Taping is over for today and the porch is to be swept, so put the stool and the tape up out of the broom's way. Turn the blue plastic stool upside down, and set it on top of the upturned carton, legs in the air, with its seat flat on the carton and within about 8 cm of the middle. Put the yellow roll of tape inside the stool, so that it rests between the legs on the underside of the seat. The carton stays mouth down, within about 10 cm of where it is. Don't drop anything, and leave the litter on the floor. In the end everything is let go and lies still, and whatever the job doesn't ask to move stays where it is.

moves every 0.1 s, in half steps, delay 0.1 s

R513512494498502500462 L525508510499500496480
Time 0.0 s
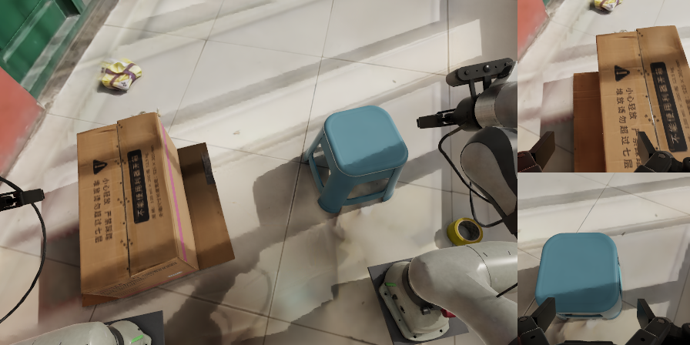C565 R607666362490587549598500520088e621623210 L359667315491587548598501517088e404621170

R525524486496502499462 L548514518497502491480
R535534481496504499464 L565520527498504489482
R534532479496504499475 L563518526498502488493
R534534479494504499485 L565520527498502488500
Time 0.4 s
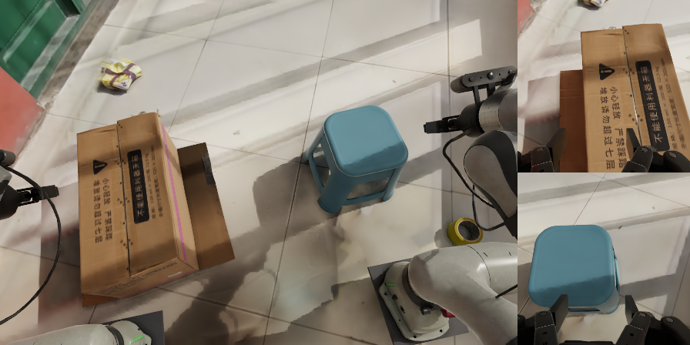C565 R612671359491588547598501518060e620625209 L369670318497588547599495516068e401620172

R522522487496502499495 L541512519499502494500
R524522488498502500500 L541512519499500494500
R529528484496502499500 L553516521498500489500
R538536480496504499500 L570522528496504487500
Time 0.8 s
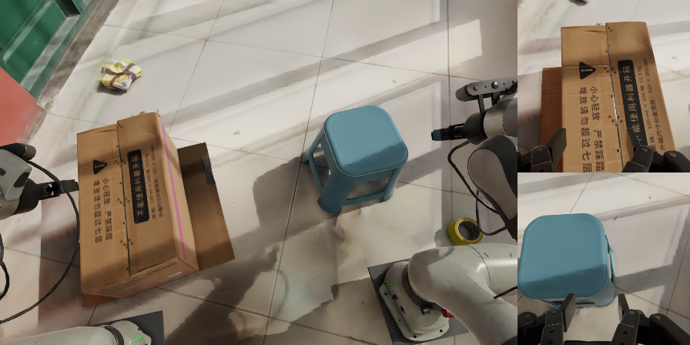C565 R618677356492589544599501516050e618626207 L380673322504589545598488515068e398617174

R522520487 L543514521499502492500
R522522487498502500500 L540510519499500494500
R529528484496502501500 L553514521497502491500
R538536480494504501500 L570522528498504488500
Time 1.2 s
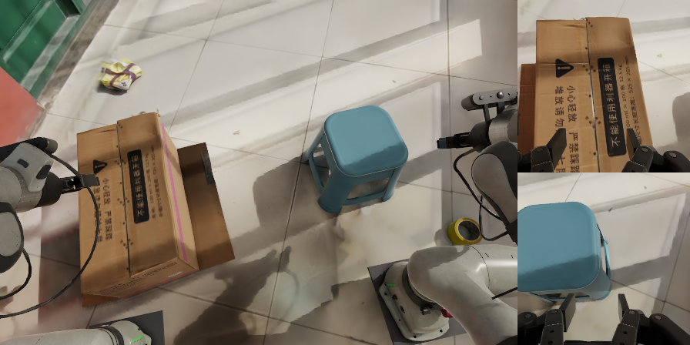C565 R623682353493591542599502513050e616628206 L390676326510589544597482514068e395613178

R524522488 L543512523499500492500
R522522487496502497500 L540510517499500492500
R529528484496502499500 L553512521497502491500
R538536480494504499500 L570522530496504487500
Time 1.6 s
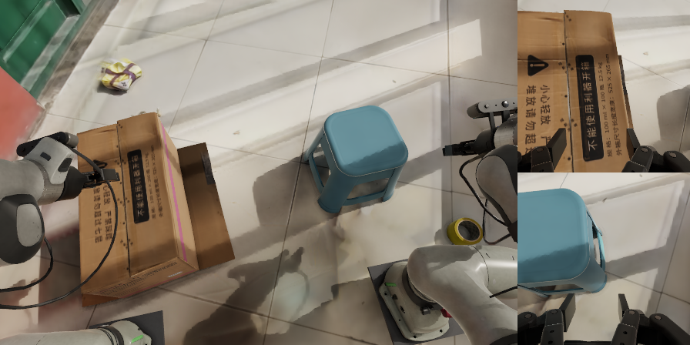C565 R629688350494592539599502511050e614628206 L401680330517589543596476513068e392608184

R524524488 L545514524497502491500
R522522489498502500500 L541510519499500492500
R529528486496502501500 L552512519500500490500
R540536480494504499500 L571522526498504489500
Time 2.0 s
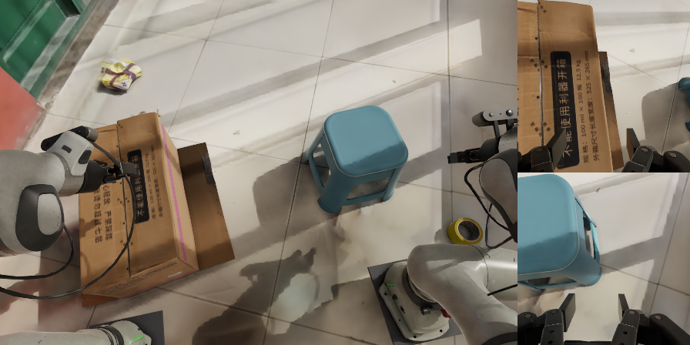C565 R634693346494593536600502509050e611628206 L412683335524588541594469512068e389604191

R526524490 L543516521497502493500
R522524489498502500500e502498502 L541510521497500491500
R529528484496502501500e504496503 L553514521500502490500
R537536482494504499500 L570524528498504488500
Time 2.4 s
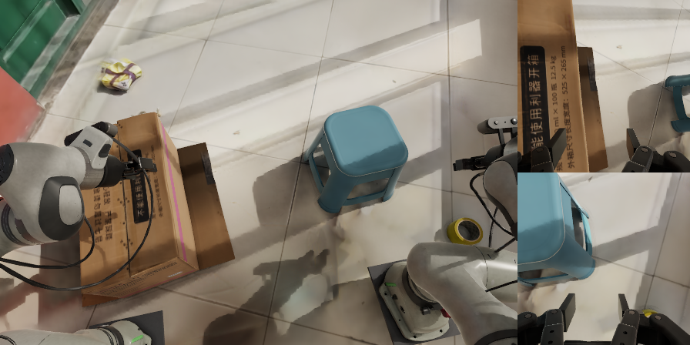C565 R640699343495594533600503507050e609626207 L423686339530587539592463511068e388600200

R524522490 L543518521499502492500
R524524490498502500500 L540512519499502492500
R529528484496504501500 L552516519498502489500
R538536480494504499500 L568528527498502488500
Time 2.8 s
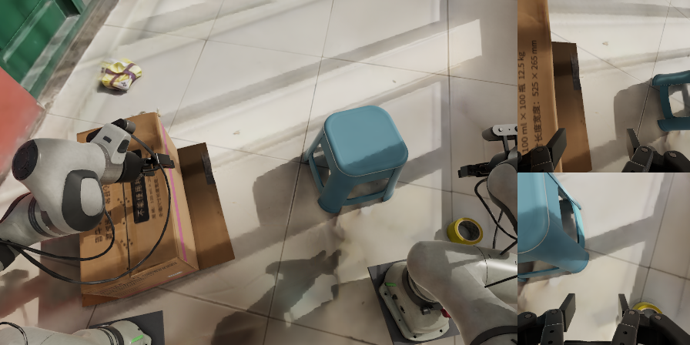C565 R646705340496595531600503504050e608624209 L434690342536585537590457510068e387597209

R524524490 L543520523499502494500
R522522489498502500500 L538516516499502492500
R529528484496504501500e506488511 L550516516498502489500
R538536480494504499500e509480520 L567530525498504488500
